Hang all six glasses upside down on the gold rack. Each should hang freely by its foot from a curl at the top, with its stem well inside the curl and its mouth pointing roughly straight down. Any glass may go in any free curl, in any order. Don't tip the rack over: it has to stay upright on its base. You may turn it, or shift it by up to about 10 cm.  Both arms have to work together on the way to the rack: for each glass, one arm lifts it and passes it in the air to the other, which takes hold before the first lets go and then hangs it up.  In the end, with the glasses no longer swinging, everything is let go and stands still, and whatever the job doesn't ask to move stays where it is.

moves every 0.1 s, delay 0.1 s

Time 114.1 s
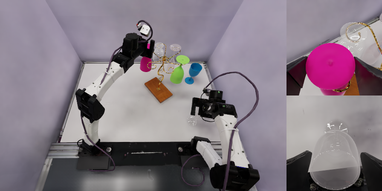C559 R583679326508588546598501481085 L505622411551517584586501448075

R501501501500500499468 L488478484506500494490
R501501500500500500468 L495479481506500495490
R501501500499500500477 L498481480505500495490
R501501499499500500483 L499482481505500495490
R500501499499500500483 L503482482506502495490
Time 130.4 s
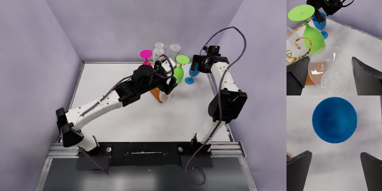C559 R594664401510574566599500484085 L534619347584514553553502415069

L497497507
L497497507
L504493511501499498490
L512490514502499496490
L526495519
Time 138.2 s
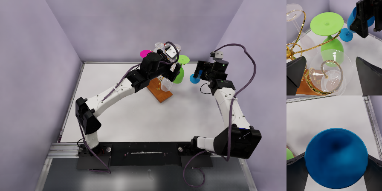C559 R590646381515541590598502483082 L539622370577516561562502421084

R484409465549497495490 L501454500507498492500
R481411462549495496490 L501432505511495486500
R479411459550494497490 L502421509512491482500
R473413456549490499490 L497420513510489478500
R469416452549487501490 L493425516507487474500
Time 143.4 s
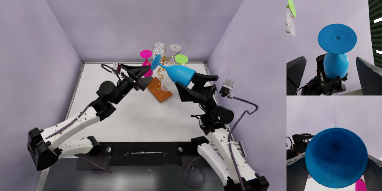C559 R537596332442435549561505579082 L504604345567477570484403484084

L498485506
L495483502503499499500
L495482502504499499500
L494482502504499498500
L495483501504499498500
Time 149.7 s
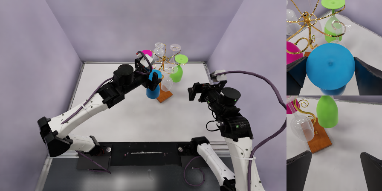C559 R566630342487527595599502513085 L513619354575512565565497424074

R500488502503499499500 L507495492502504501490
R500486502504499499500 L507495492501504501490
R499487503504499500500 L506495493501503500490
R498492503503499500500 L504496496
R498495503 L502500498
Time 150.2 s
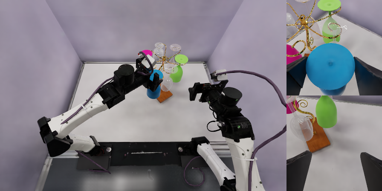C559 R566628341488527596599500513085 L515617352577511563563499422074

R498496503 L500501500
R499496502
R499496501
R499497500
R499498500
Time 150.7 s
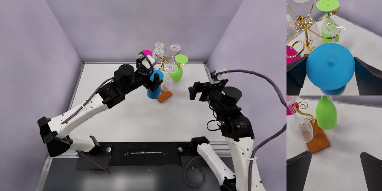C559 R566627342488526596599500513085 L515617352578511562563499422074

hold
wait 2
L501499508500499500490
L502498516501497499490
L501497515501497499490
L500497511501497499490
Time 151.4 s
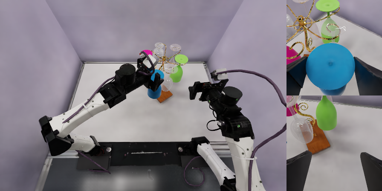C559 R566627342488525596599500513085 L517619353577512562563499422074

L496493508502497498490
L495489507503498497490
L495489506503498497490
L495489506503498497490
L496495512501497500490
L498500517500496503490
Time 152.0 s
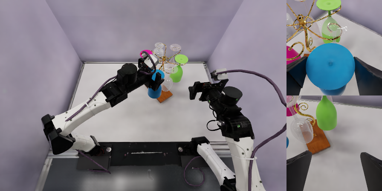C559 R566627342488525596599500513085 L517619354577512563563499423074

L503503525498497505490
L507511529495497508490
L506516533494496511490
L503517533493495513490
L504515529494495513490
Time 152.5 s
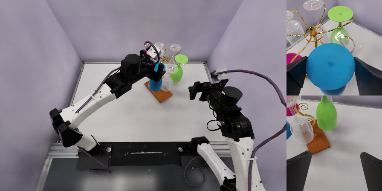C559 R566627342488525596599500513085 L519616365573514567567502426074

L505514525494496513490
L507516520492497510490
L507518519490498507490
L500521519490497505490
L495520519489496504490
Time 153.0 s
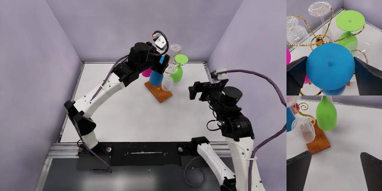C559 R566627342488525596599500513085 L523615376570522568569505428074

L486509512492496500490
L480496506496497497490
L479497501497497496490
L479498498498497495490
L479499495500496494490
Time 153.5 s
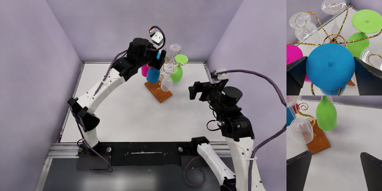C559 R566627342488525596599500513085 L518617383565525571573502432074

L479498495502495493490
L480496494503496492490
L481494493504496492490
L484492491503498493490
L487493489502500494490
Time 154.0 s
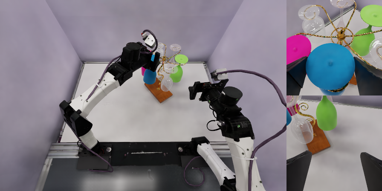C559 R566627342488525596599500513085 L512619382564521574576500435074

L493494484502502495490
L497498479501503495490
L499501477500503496490
L500500477500502497490
L502499478500502497490
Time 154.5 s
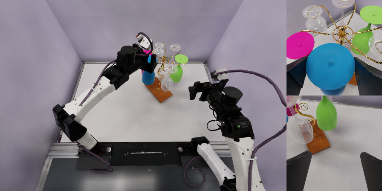C559 R566627342488525596599500513085 L509617379564517575576500435074

L506500477499502497490
L515504482499504498490
L522508488498505498490
L521509494498505499490
L521510497498505499490
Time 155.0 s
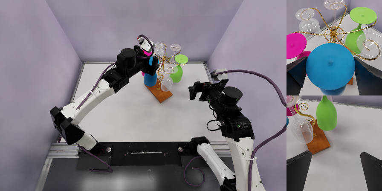C559 R566627342488525596599500513085 L511616374567514573573500432074

L511508503498502500490
L503502504500499499490
L500496501
L500495500
L501496498
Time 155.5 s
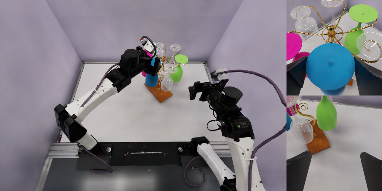C559 R566627342488525596599500513085 L514619376568515572573500431074

L502497498
L502497498
L502497498
L501497498
L500498499
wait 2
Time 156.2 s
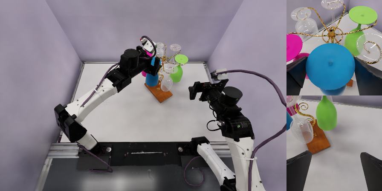C559 R566627342488525596599500513085 L514618376568514572573500432074

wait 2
L500506499498500501490
L500511499497501502490
L500515499497501503490
L500519498496501503490
L500518498496501503490
L500518498496501503490
L500518499497501503490
L500518499497501504490
L500518499497501504514
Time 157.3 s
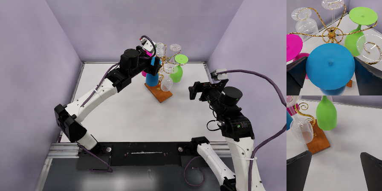C559 R566627342488525596599500513085 L514618376567514572573499432074

L500516498497501503512
L499512499498500503510
L499508499
L499503499
L499502499
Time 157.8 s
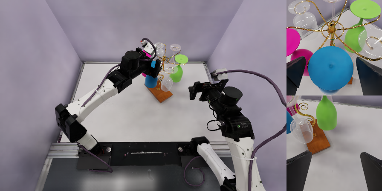C559 R566627342488525596599500513085 L514622376567517572573499432085

L500502499
L499493499501500499500
L498484499502500498500
L492472498504500496500
L485462497505499495500
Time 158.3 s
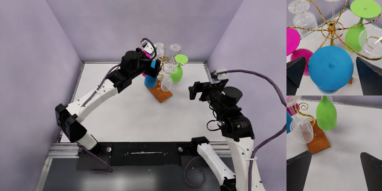C559 R566627342488525596599500513085 L514622376567518572573499432085

L467462490503497495500
L450463483502496496500
L431474477499494498500
L421494472494493501500
L420515470490491503500
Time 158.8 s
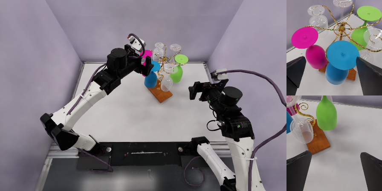C559 R566627342488525596599500513085 L498612371564513576577499436085

L423527470488490504500
L425533469488488504500
L425532468489486503500
L426529467491483502500
L426527467493481502500
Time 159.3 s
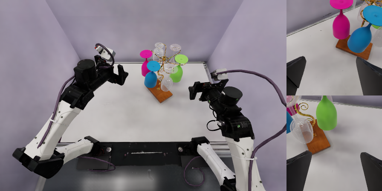C559 R566627342488525596599500513085 L465617359548522585587497451085

L430527468494480502500
L433527471495478502500
L443526476495480503500
L451524480495481503500
L463520487496485503500
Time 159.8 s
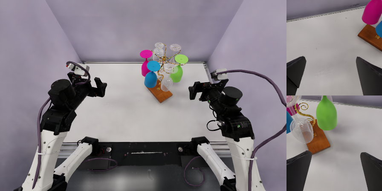C559 R566627342488525596599500513085 L439622345525522594597497475085

L471518492496488503500
L482516498496492503500
L489510501496495503500
L494506502497497502500
L496506503498498502500
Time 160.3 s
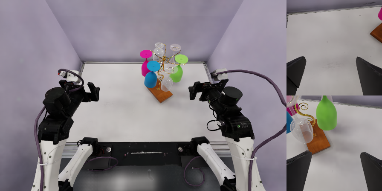C559 R566627342488525596599500513085 L431626341513523596599499487085

L497505503498498502500
L497504504
L497504503
L498504503
L499503503
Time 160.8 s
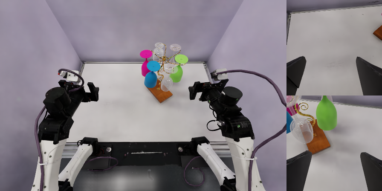C559 R566627342488525596599500513085 L430627342511524596599500489085

L500502502
hold
hold
hold
hold
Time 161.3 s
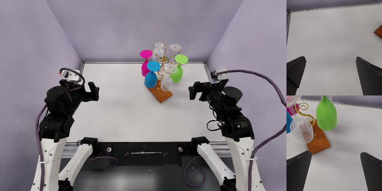C559 R566627342488525596599500513085 L430627342511526596599500489085

hold
hold
hold
hold
hold
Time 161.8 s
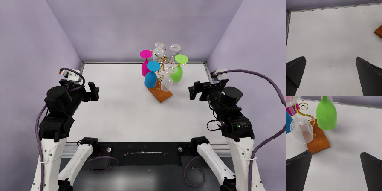C559 R566627342488525596599500513085 L430627342511526596599500489085

hold
hold
hold
hold
hold
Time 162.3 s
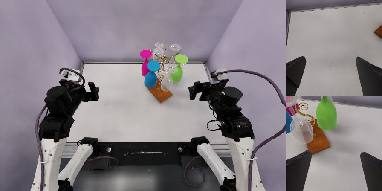C559 R566627342488525596599500513085 L430627342511526596599500489085

done
